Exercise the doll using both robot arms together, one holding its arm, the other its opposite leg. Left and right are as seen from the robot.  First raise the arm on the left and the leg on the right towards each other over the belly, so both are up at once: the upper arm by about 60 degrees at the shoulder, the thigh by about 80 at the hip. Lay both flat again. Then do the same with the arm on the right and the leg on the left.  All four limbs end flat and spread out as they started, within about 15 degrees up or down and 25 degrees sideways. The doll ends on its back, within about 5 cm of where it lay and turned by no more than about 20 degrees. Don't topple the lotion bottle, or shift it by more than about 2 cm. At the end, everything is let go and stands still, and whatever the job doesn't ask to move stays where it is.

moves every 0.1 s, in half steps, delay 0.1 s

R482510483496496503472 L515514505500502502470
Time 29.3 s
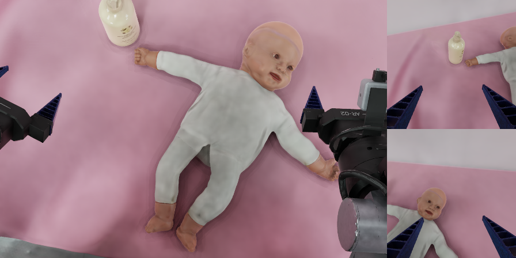C580 R561697299502558581600502496104e552693194 L430697303538558572588499453103e386672194

R462520467493494506472 L531528512498504502470
R453522459484486512483e539494482 L548538515497514507482
R455518458479478517500e572486501 L552542516499522513500
R470510465477478515500 L548538515497524515500
R478508472473484518500 L541532512497524515500
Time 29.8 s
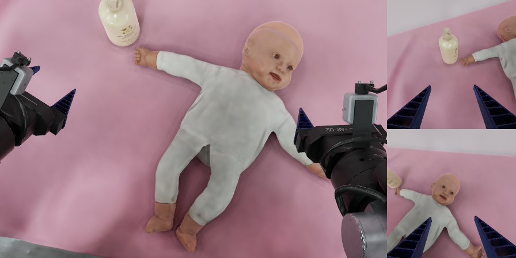C580 R551701290486568572599512507076e559691193 L439705306542561567583505444074e387675201

R481506479471490518500e558476543 L535526511497526517500
R481506479472494520500e562472540 L533526510497524517500
R481510477469496519500 L533522511497524517500
R481508479470500521500 L531522510497524517500
R482506481470504521500e545472527 L529520510497524517500
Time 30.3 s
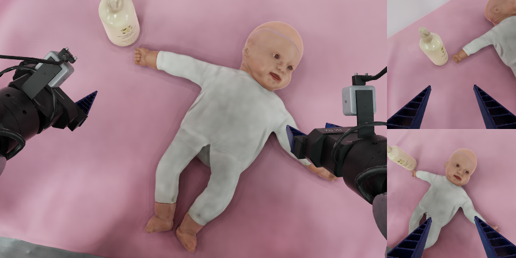C580 R545703283468580551594533509076e569686203 L448712309545569556567515427074e385674216

R483508479470506521500e551468518 L528520508497524517500
R479512478469508519500 L529518510497524517500
R477514478469510519500 L529518510497524517500
R473514477471512518500e518486508 L527518511497524517500
R474514475471516516500e517488503 L527518511497524517500
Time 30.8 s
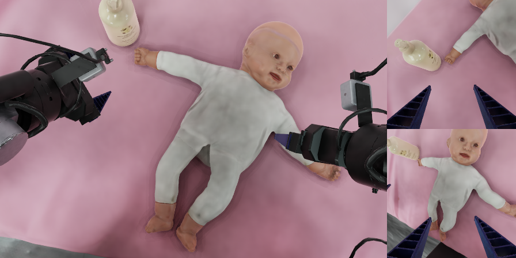C580 R539706277454584530585551487076e577681208 L456717311545578543544523413074e387672231

R472516471470518512500 L527518511497524517500
R468518472469518510500 L527518511497524517500
R461520469471520508500e507498496 L527518513498524519500
R460522465472522504500e511496492 L527516513500522518500
R459528462473522497500 L531516514499522516500
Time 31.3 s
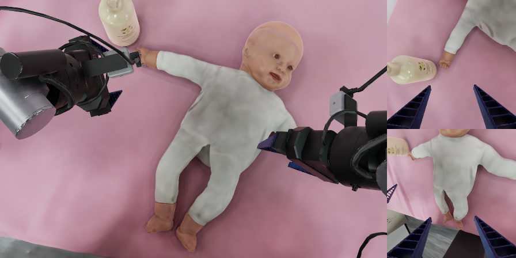C580 R531710271451585518576552460076e578680208 L462721314541585534523526406074e392670244

R455530460474522493500 L531518512497524517500
R450532457477520486500e497500505 L530518514499522516500
R450534455480516482500e503494514 L530516514499522516500
R467524468488508484500 L520512510498514511500
R465524470494502483500 L521510512500512510500
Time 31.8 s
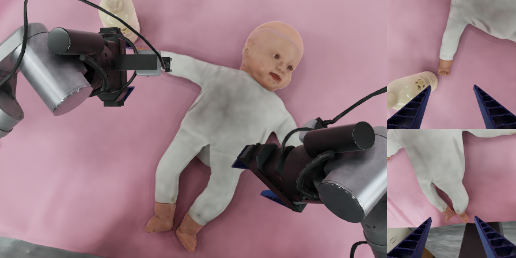C580 R521717261463592508570534437076e577681209 L469725317534590526501527404074e401669255

R456532466495504475500e490494533 L523516512501516514500
R456528466496500478500e498486537 L525514511500516510500
R465530469500496480500 L521514512498514511500
R465532470500500480500 L523516514500512510500
R461528467498498482500e477496535 L525514513500512508500
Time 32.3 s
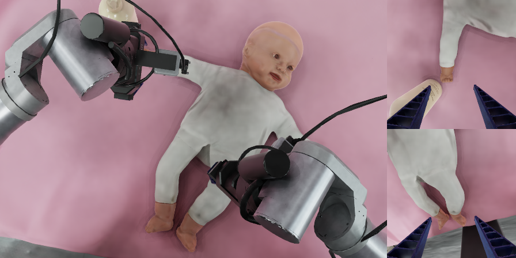C580 R510726252483598506572517433076e573680216 L475729320527594522485527405074e409668261

R473522477501498484500e487488537 L519512510499510506500
R487514488500498490500 L510506508501506504500
R488512490 L511506506e507484515
R488514490499500496500e504486520 L513508505500502502500e508482517
R485516489e508480527 L510508508501504504500
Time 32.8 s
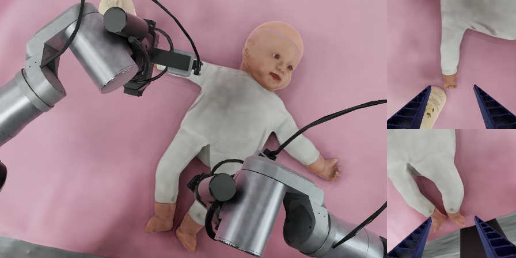C580 R505730248490599505573511433076e570679222 L479732322525595520479526406074e414666265

R494512493501498496500 L508506507
R494510493 L509504504
R493508495e507480523 L507504503
R493508495500500498500e510472531 L507504503500502502500
R500508498 L507504505e505484513
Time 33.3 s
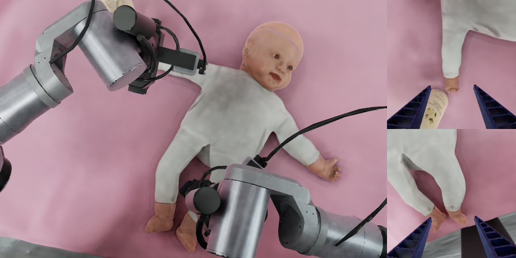C580 R503732247492600505574510433076e571676226 L480733323524595520477526406074e416665266

R497508495 L507504505e505482513
R497506495500500498500e503478524 L501502506500502502500
R495504497e503478524
R503502504
hold
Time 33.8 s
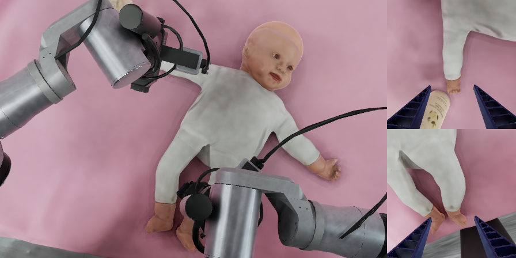C580 R503733246493600505574509434076e572672230 L481734324524595520476526406074e417663268

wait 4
R500520498 L503522504
R498542498 L506542507
R498562498 L506560509
R496570499e494510493 L504570511
R495554497e495504497 L502556508
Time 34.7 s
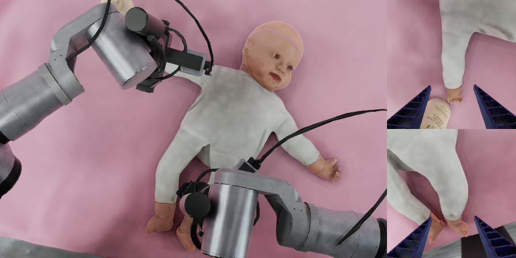C580 R502744246493600505574509434076e571673228 L484744326525595520475526407074e421665268

R500538500 L497540507e516494507
R496532503 L500532508e514490509
R498526500 L496524509
R498518498 L499516504
R498508500500498500460 L500506502500500500460
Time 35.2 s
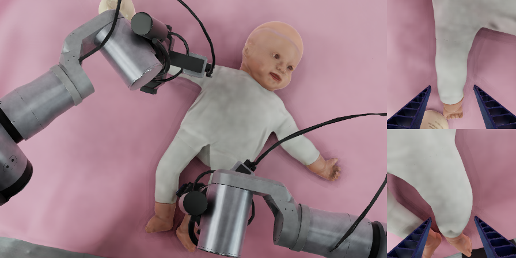C580 R502751247493600505574508433076e571675228 L484751327524595520475526407074e425666268

R498502498500498500460 L500502502500500500460
R498500498500500500471 L500500500500500500467
R498500498500500500485 L500500500500500500486
R498500498500500500486 L500500500500500500488
R498500498500500500486 L500500500500498500488
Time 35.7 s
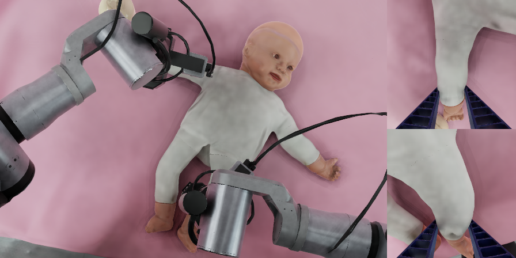C580 R502752247494600505575508434050e570675228 L484752327524595520475526407041e426666268

L500500500500498500488
R497488496 L498490500501500506490
R497478496 L498482500505500513490
R498462498 L500468498509496523490
R500450502 L499458494510494529490e527472521
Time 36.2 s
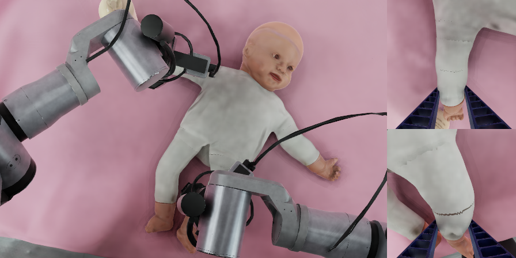C580 R501749247494600505575508434050e570674228 L484749327517596522475526407041e427664269

R504446509 L504454491510492529490e539472520
R505448515500502500490 L508456488510490529490
R509452525502506500490 L511460485508486529490
R511454532502508502490 L513462485508482527490
R514460540502510502490e514462528 L515468485505480525490
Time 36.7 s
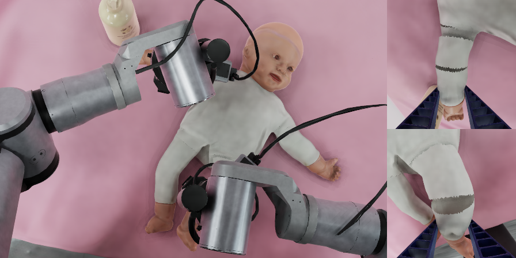C580 R502737249494600505573508432050e571670232 L485739324489595530478527406041e439659272

R516462548502512500490e515458532 L517470484505480523490
R512476540502510500490 L512478491503486516490
R510488527502508500490 L507488496502492508490
R508494517 L501496496501494506490
R508494517502504500490e509476514 L501496496501494506490
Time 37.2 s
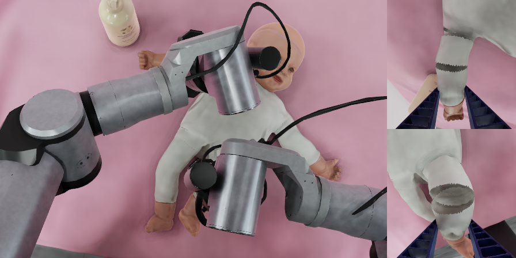C580 R504731256494600505568508428049e573664237 L488734321472591530486527405041e455656271

R510494518502506500490e510472516 L502494498501494506490e523480501
R510494518 L504494497501494504490e523476503
R507498513 L502496500
R506498509
R506500507
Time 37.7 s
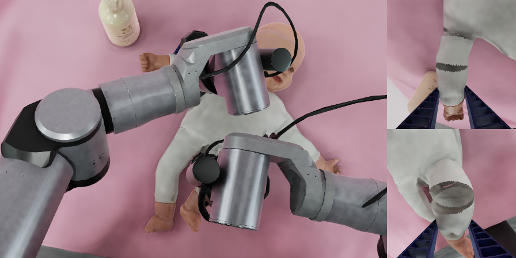C580 R505730257494600505567508426049e574661238 L489733320468590529488527404041e459653271

R504500507
R504500507
R504498507
R504500507
R503500505
R503500504
R503500504
R503500504
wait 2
R496506491502496500490 L495504505499506496490
R492510479500492500490 L490510510498512490490
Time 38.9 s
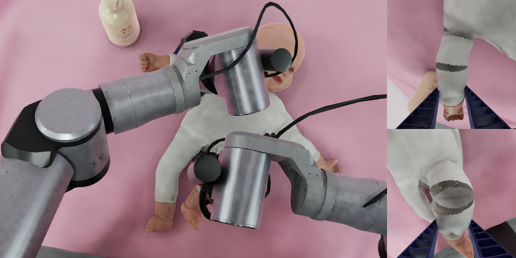C580 R505730258494600506567509426049e574661238 L489733320469590530488527405041e457653271

R486522460498488500490 L483524516496518480490
R481534449498486500490 L481530516495522475490
R483544448498488500490 L481538516494522471490
R486548454498490500490 L484542513492522469490
R489554466498492498490 L490546512489518468490
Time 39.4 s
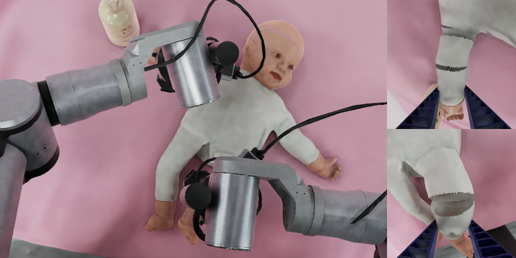C580 R502738251493600507573509432049e573665236 L485739325493595530477528407041e438656274

R492558473 L493550508487514466490
R494552483 L496546503488508470490
R498544490 L500540498489504476490
R499532494 L501530496492502481490
R499522494 L501524494493500487490
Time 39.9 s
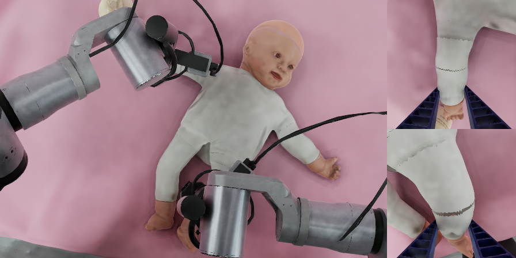C580 R502751248494600506574509434049e571670233 L484750328521595521475526407041e426660271

R499510494498498500527 L501514494496500493533
R496504493498498500527 L501506494498500498533
R496502493498500502520 L501502496500500498524
R494500493 L502500498500500498506
R496500493
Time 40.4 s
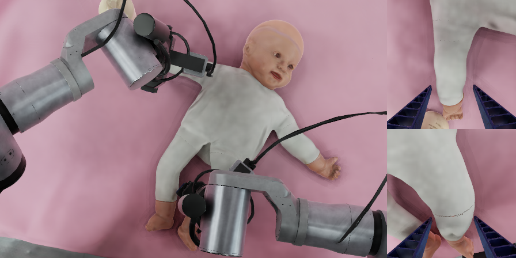C580 R502752248494600506574509434075e571670232 L484752327524595520475526407072e425662271

R494498491
R494498493
R501474494498502500500 L498476490498496500500
R507448496498504500500 L496450480498494500500
R520430510499518506500 L499432467495482497500
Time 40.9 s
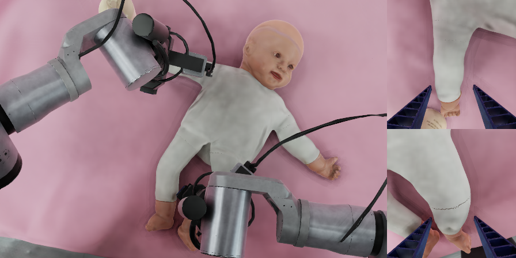C580 R502747246494600505574508433075e574669231 L483747325523595519478524405072e422660271

R532426516498530511500 L503428454493472495500
R538442517498534511500 L502446453493470495500
R536458517498534511500e546492464 L503462454493468495500
R536470515496534511493e540496459 L501474455491466496500
R536476517494534509493 L501476457491466496500
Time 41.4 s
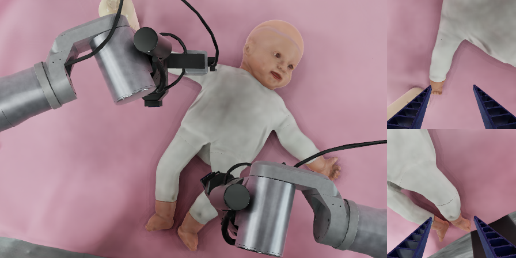C580 R510735249487599505553511416074e584665227 L483735315521596519506518402072e415658270

R537482519496534511495 L500482459491466496500
R537486521496536511500 L502484461493468495500
R539488519496536509500 L502488459493466495500
R537490521496534511500 L500490459491466496500
R539492519496534511500 L499492457491466496500
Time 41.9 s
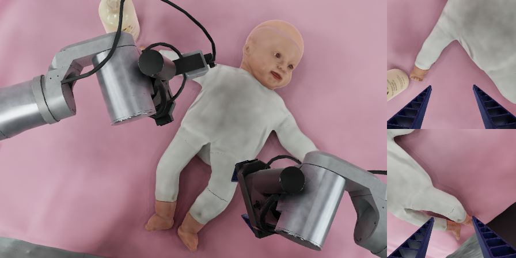C580 R520731254478597506521511403068e594661216 L483731304519597518540509409072e413660268

R543496522496536509500e523494454 L503492456491466496500
R541496522496536511500e519496455 L505494454491466496500
R541498522496536511500 L503496456493466497500
R546500523496536509500 L501498455493466497500
R546500523496536511500 L502498453491466496500
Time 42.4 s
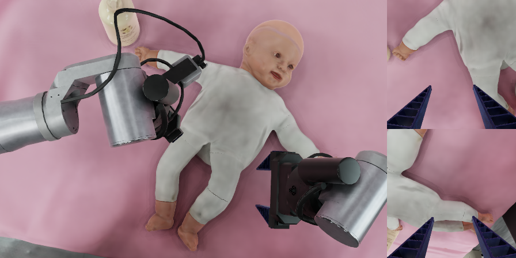C580 R530730259471595510489507401068e600659205 L483730294516597517568502427072e412664266

R548502523496536511500 L502498451491466496500
R548504525496536509500 L502500451493466497500
R550504526496536509500 L502502449491466498500e500504498
R552504526496534511500 L503502446491466498500e498498500
R555506527496534511500 L501502445492468500500
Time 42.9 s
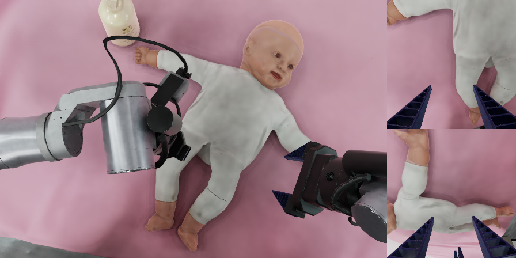C580 R540730265466593516461502408068e603656198 L483730282514598514587495451072e412667263

R557506529496536511500e500506471 L501504438492468500500
R555508527496534509500e499508474 L501506438492470500500
R548508523498528509500 L501506445494476499500e496496501
R539506520499520506500 L500504453494482499500e494484511
R529504512498514502500 L498502472498490498500
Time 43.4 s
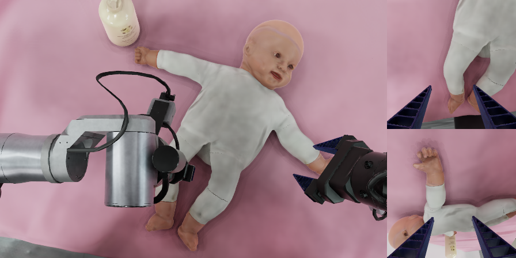C580 R552732271463590522438494421068e603656192 L483731268511599511597492477072e413669261

R523502512498508502500 L501502477498494498500
R521502512500506502500 L499504478e500486510
R521502514500506500500 L501502477498496500500e502480518
R516500509 L499500484
R512500508500504502500 L501500485500498500500
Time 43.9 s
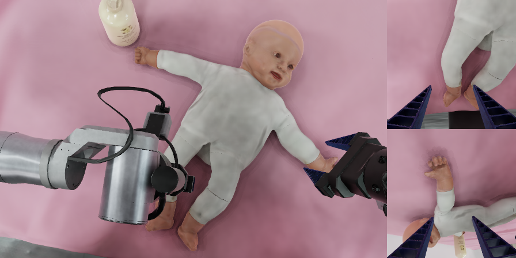C580 R557733273463590524433492426068e603656192 L483732263511599510598491482072e412666264

R511500506 L500502488
R511502506 L500502488498498500500e501480516
R511502506500504500500 L500502488e502474520
R510500508 L499500494502498500500
R508498507 L500500492
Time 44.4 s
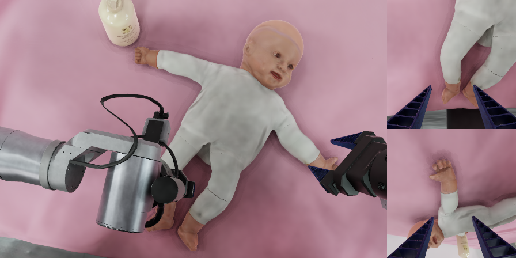C580 R559734274463590524432492427068e603656192 L483732260510599509598491485072e412664266

R503498505 L499500494
R501498504 Le504490507
Le504490509
hold
hold
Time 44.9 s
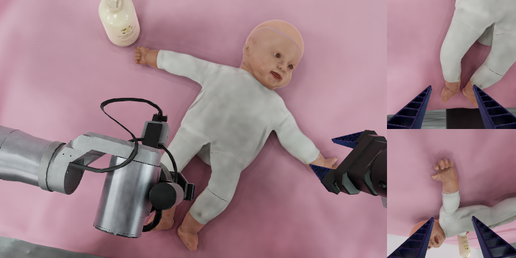C580 R560733275463590525431492428068e603657192 L483732259511599510598491485072e412663266

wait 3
R497520505 L502522502
R493540508 L505542503
R489560504 L502562502
R489570504 L502572502498502502500
R490554502 L500558500
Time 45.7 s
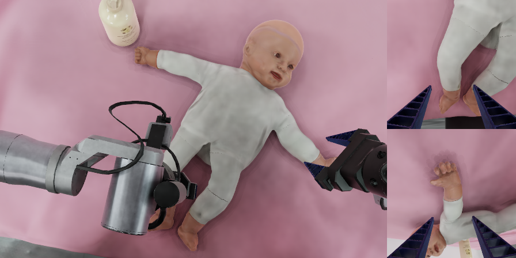C580 R558744277463589525431492428068e600662194 L484743260511599510598491484072e413666264

R494538499 L498540500
R496532503 L500534500
R496528499 L500528498
R498520498 L500520498
R498510498500500500460 L500510500500500500460
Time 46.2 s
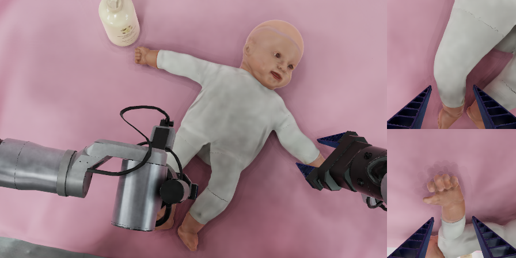C580 R557751277463590525431492428068e597666196 L484750260510599510598491484072e414669262

R500504498500500500460 L500504500500500500460
R500502498500500500473 L500502500500500500469
R500502498500500500489 L500502500500500500484
R500502498500500500489 L500502500500500500484
R500502498500500500489 L500500500500500500484
